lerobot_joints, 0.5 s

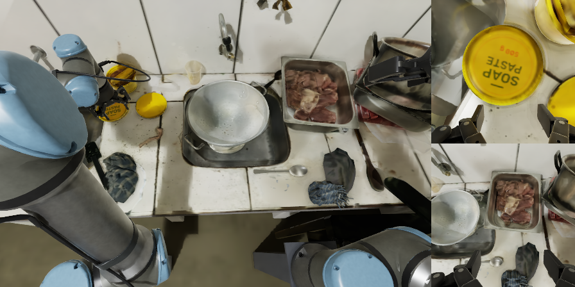R joints -74 -55 -112 -79 84 16, 372 -372 551, 44 -1 -90, -3 -100 -1, 88. L joints -70 -112 -109 -51 89 -14, 562 360 185, 1 -3 -100, 55 -83 3, 77. Camera 68 2 901, 44 -3 -90, -3 -100 1
{"right_j1.pos": -74.0, "right_j2.pos": -55.0, "right_j3.pos": -112.2, "right_j4.pos": -78.6, "right_j5.pos": 83.7, "right_j6.pos": 16.1, "right_grip.pos": 100, "left_j1.pos": -70.2, "left_j2.pos": -111.5, "left_j3.pos": -109.4, "left_j4.pos": -50.8, "left_j5.pos": 88.8, "left_j6.pos": -13.8, "left_grip.pos": 88}

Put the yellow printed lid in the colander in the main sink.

{"right_j1.pos": -74.0, "right_j2.pos": -55.0, "right_j3.pos": -112.2, "right_j4.pos": -78.6, "right_j5.pos": 83.7, "right_j6.pos": 16.1, "right_grip.pos": 100, "left_j1.pos": -59.5, "left_j2.pos": -118.4, "left_j3.pos": -94.3, "left_j4.pos": -69.5, "left_j5.pos": 75.3, "left_j6.pos": 34.7, "left_grip.pos": 88}
